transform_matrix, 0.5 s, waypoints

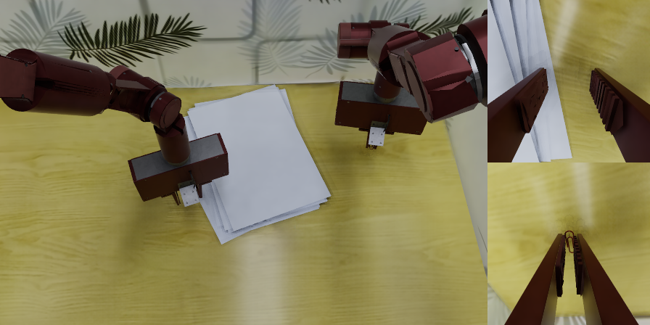R 539 -300 45, -2 -9 -100, 24 97 -10, 7. L 436 79 39, 0 0 -100, -30 95 0, 37. Camera 62 -17 893, 46 -2 -89, -4 -100 0
right matrix: -0.972 0.236 -0.024 0.539 0.237 0.967 -0.092 -0.300 0.001 -0.096 -0.995 0.045; gripper: 0.007
left matrix: -0.954 -0.299 0.003 0.436 -0.299 0.954 0.001 0.079 -0.003 0.000 -1.000 0.039; gripper: 0.037

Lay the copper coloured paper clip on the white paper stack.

right matrix: -1.000 -0.011 -0.026 0.539 -0.010 0.998 -0.054 -0.274 0.027 -0.054 -0.998 0.045; gripper: 0.004
left matrix: -0.952 -0.306 0.001 0.438 -0.306 0.952 -0.001 0.072 0.000 -0.002 -1.000 0.039
